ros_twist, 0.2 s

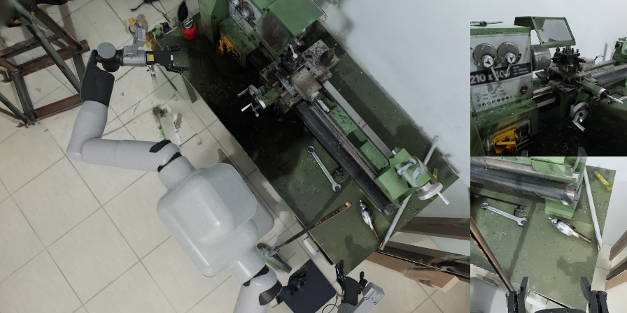R 252 -424 215, 69 33 -64, 37 -93 -9, 70. L 259 521 246, 82 -50 -28, -52 -85 1, 70. Camera 64 -27 1329, 11 13 -99, 79 -62 0

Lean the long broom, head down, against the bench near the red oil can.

right_twist: {linear: {x: -0.051, y: 0.015, z: -0.230}, angular: {x: 0.07, y: 0.70, z: -0.02}}
right_gripper: {position: 0.070}
left_twist: {linear: {x: 0.000, y: 0.000, z: 0.000}, angular: {x: 0.00, y: 0.00, z: 0.00}}
left_gripper: {position: 0.070}
